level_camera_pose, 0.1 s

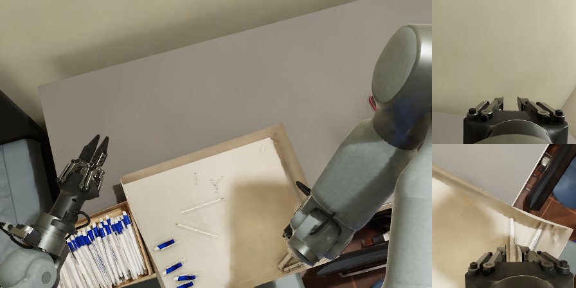R 180 1203 97, 1 100 0, 74 0 -67, 22. L -229 1031 289, 38 4 92, 81 -49 -31, 26. Camera 1248, 0 96 26, 100 0 0
R545801274501600500574500433022 L443758322538504592581451469026

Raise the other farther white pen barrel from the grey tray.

R546805275501600500574500433022
